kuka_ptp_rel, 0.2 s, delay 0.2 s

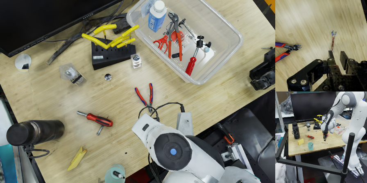R joints 14 -3 8 -162 4 160 -40, 344 133 64, 1 0 -100, -84 55 -1, 20. Camera 433 150 746, 12 -10 -99, -59 -81 0

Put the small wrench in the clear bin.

PTP_REL {A1 0.19, A2 1.98, A3 -0.31, A4 0.12, A5 0.09, A6 1.89, A7 -0.06}
